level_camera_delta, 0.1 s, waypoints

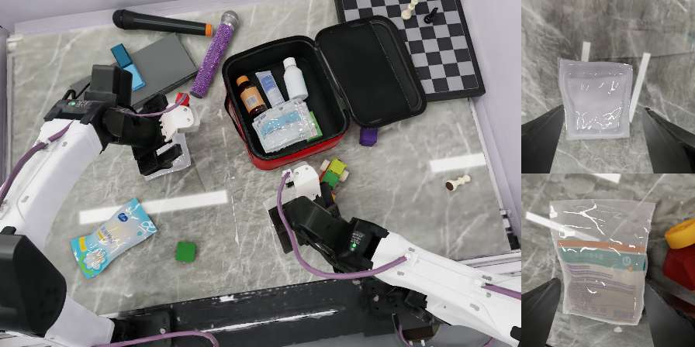R 75 742 50, -36 84 40, 87 15 46, 84. L -210 699 206, 47 87 12, 33 -5 -94, 80. Camera 767, -1 98 20, 100 1 0

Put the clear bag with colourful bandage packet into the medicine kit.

R496498504497496498501 L480500498505501499499
